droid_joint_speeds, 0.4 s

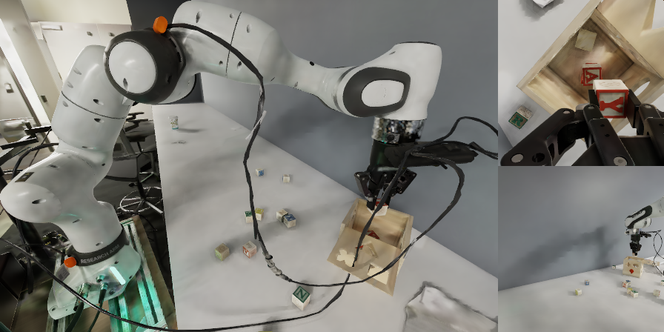R joints -28 35 -10 -73 3 110 -94, 594 -434 190, -1 -4 -100, -84 54 -1, 30. Camera 99 -579 513, 52 73 -45, 80 -59 -4

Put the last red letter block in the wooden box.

[-0.01, 0.02, 0.00, 0.02, 0.00, 0.01, -0.01, 1.00]
